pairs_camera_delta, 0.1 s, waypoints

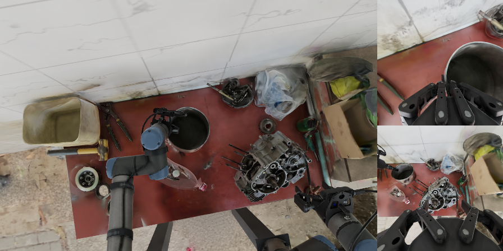R 408 204 910, -9 -38 92, 99 -17 3, 88. L -96 -1 1238, 11 -16 98, 98 19 -8, 8. Camera 1343, 0 -9 -100

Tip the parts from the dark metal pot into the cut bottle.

L: position x=+14 y=-23 z=+7 rotation rx=+7.4 ry=+0.4 rz=+4.5 grip=-8
